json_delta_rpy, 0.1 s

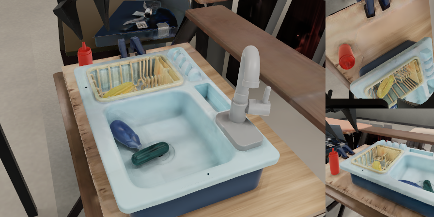R 331 100 165, 30 -17 -94, 85 -40 35, 62. Camera 240 -541 460, 28 72 -63, 93 -37 -1

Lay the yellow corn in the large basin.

{"arm": {"position": {"x": 4.6, "y": -13.6, "z": -3.3}, "rotation": {"roll": 3.3, "pitch": -0.7, "yaw": -5.3}, "grip": 0.73}}
